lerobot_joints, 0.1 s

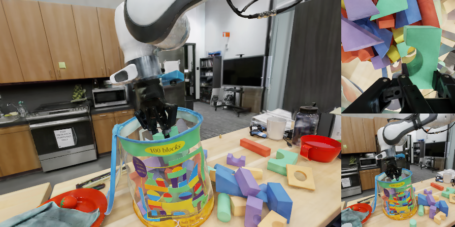R joints 29 15 8 -95 1 99 -76, 468 355 254, -19 -8 -98, -90 -38 20, 32. Camera 113 556 437, 80 -53 -27, -57 -82 -7
{"j1.pos": 29.4, "j2.pos": 15.4, "j3.pos": 7.7, "j4.pos": -94.7, "j5.pos": 0.9, "j6.pos": 98.7, "j7.pos": -76.3, "grip.pos": 37}

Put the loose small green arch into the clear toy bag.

{"j1.pos": 29.7, "j2.pos": 17.1, "j3.pos": 8.1, "j4.pos": -97.8, "j5.pos": 0.4, "j6.pos": 103.9, "j7.pos": -77.5, "grip.pos": 0}
